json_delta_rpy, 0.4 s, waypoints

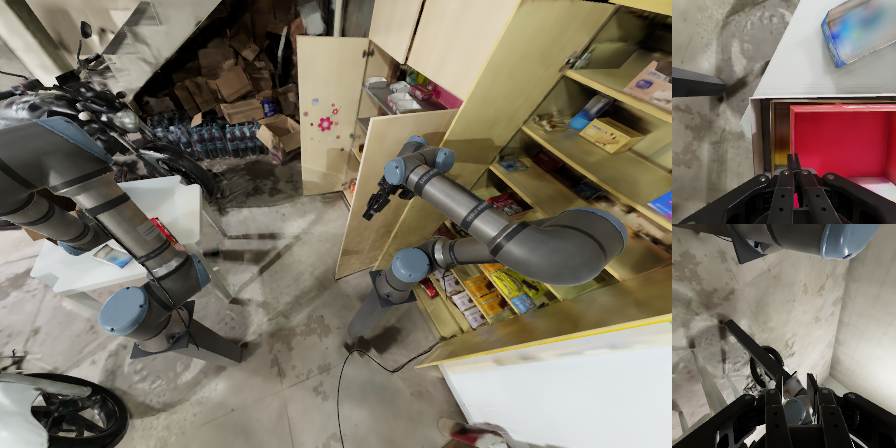R 181 -309 475, -49 61 -62, -74 8 66, 30. L 446 604 104, 1 -1 -100, 80 60 0, 2. Camera -274 -24 1078, 57 -21 -79, -21 -97 11

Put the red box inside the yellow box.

{"right": {"position": {"x": -0.1, "y": 0.0, "z": 0.0}}, "left": {"position": {"x": 1.1, "y": -0.9, "z": -21.8}, "grip": 0.00}}
